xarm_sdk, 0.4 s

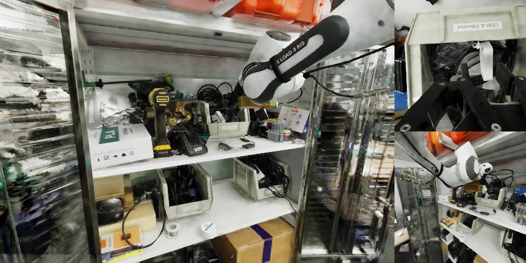R 801 -51 458, 73 -14 -67, 20 98 2, 40. Camera 158 451 541, 86 -46 -21, -47 -88 1
arm.set_servo_cartesian([800.6, -51.2, 457.7, 178.3, 47.6, 167.0])
arm.set_gripper_position(387)

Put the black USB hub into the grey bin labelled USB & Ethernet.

arm.set_servo_cartesian([730.6, -51.4, 424.7, 177.1, 37.3, 158.6])
arm.set_gripper_position(390)
